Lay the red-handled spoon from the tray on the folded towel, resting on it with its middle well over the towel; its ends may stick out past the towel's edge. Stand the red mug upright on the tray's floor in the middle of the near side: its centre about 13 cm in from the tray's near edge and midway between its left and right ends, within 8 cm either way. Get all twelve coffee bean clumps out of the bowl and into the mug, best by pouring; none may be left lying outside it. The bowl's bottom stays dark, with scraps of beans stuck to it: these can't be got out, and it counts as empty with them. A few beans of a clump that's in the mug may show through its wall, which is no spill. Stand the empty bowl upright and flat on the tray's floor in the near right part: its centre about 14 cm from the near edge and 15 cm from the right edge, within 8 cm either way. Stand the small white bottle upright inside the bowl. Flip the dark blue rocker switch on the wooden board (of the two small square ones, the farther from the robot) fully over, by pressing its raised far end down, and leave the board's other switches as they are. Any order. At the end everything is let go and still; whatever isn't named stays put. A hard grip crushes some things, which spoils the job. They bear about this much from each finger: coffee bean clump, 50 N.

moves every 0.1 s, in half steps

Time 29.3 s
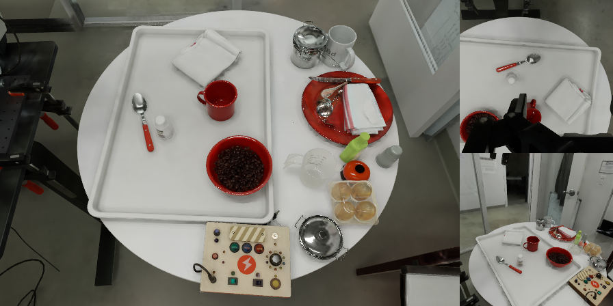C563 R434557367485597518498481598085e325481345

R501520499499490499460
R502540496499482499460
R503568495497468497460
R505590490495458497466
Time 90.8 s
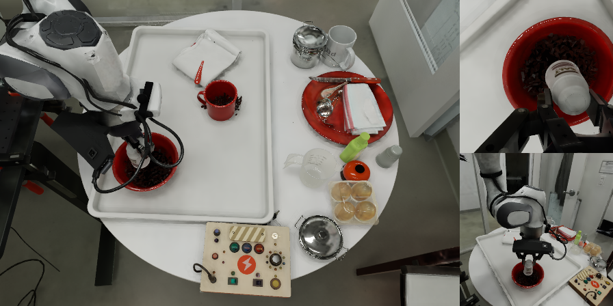C563 R446659328500600500425500566036e384501338

hold
hold
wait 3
R500526503
R500548503
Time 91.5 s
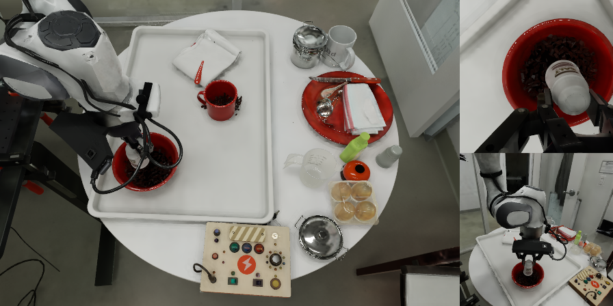C563 R446659328500600500425500566036e384501338

R501558501
R503566500
R508566500
R513560499
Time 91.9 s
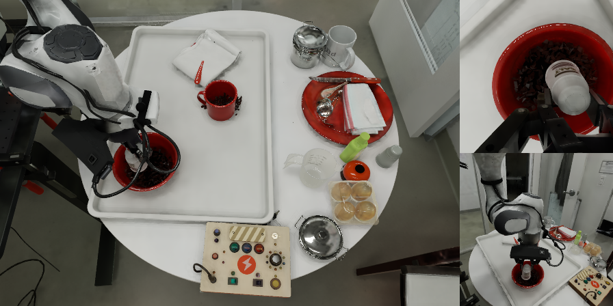C563 R444665328499600500425499566036e388504337

R518552500
R520546501
R520542501
R518536500
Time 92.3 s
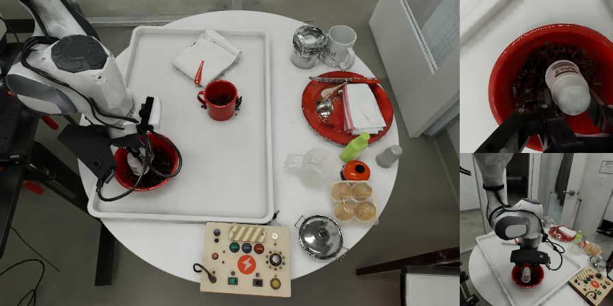C563 R444670328499600500425499566036e391507337

R517536501
R517536501
R517536501
R517530501
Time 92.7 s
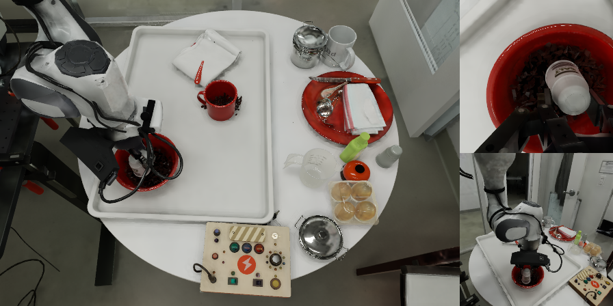C563 R444672328499600500425500566036e392509337

R517526501
R515522502
R515520502
R515520502
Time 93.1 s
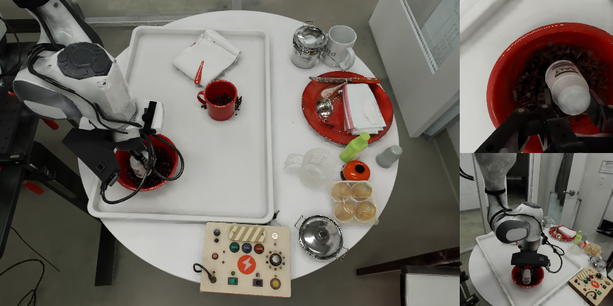C563 R445673328499600500425500566036e393510337

R513518502
R508514503
R505508503
R503502503
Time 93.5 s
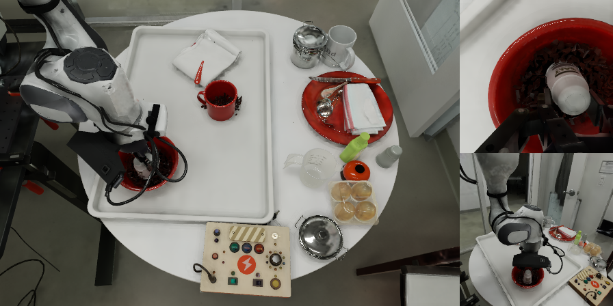C563 R446675328500600499425500566036e395512337

hold
hold
hold
hold
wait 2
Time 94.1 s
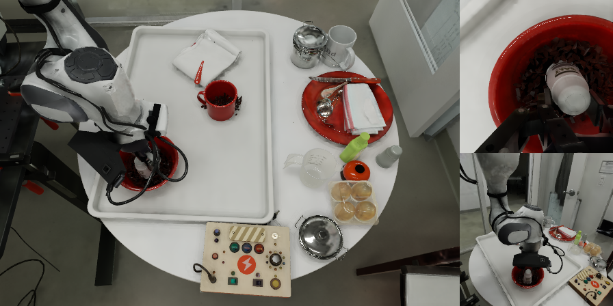C563 R446675328500600500425500566036e395512336

hold
hold
hold
hold
R497498500499500501515
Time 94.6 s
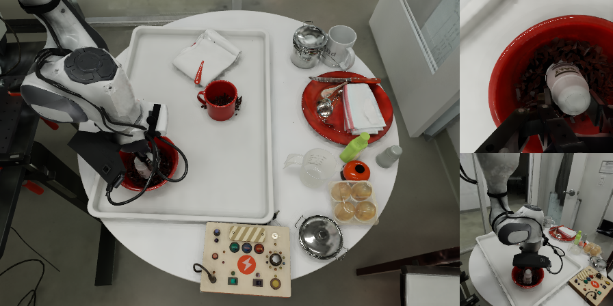C563 R446675328500600500425500566036e395512336

R497498500499500501515
R497498500499500501515
R497498500499500501509
R499472501
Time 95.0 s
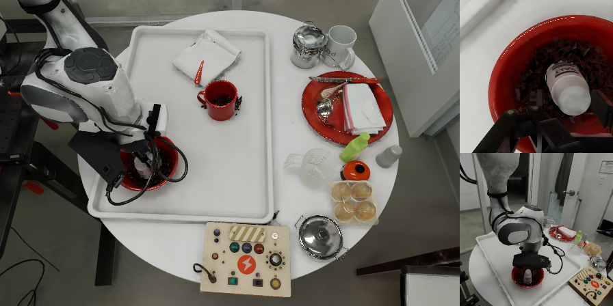C563 R446675328500600500425500566051e395512336

R499444501
R516420526497510500500
R533400551494520500500
R543414575493526498500
